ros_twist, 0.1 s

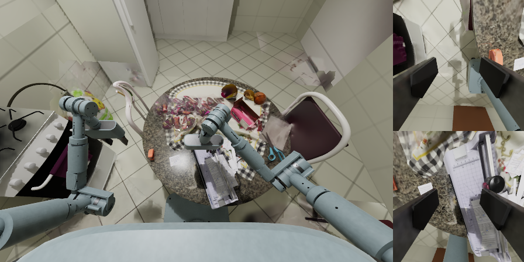R 433 -18 142, 16 7 -98, 2 -100 -7, 72. L 473 410 152, 2 0 -100, 0 -100 0, 73. Base. Head 0 60. Camera 173 -1 792, 50 0 -87, 0 -100 0

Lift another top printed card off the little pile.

right_twist: {linear: {x: 0.003, y: -0.204, z: 0.112}, angular: {x: -0.07, y: 0.00, z: -0.28}}
right_gripper: {position: 0.071}
left_twist: {linear: {x: 0.000, y: 0.000, z: 0.000}, angular: {x: 0.00, y: 0.00, z: 0.00}}
left_gripper: {position: 0.072}
cmd_vel: {linear: {x: 0.000, y: 0.000}, angular: {z: 0.00}}
head: {pan: 0.00, tilt: 0.00}
